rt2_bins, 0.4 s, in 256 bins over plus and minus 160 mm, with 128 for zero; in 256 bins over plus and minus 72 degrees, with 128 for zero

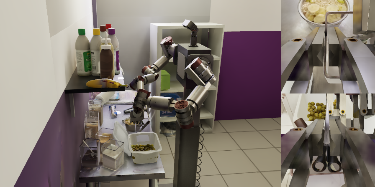R 347 247 167, 7 88 -48, 100 -7 0, 7. L 386 241 126, -2 -77 -64, -100 0 3, 5. Camera 515 1775 891, -10 -93 -34, -99 11 0

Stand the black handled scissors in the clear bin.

0 128 128 125 128 128 128 255 128 128 128 128 128 128 255
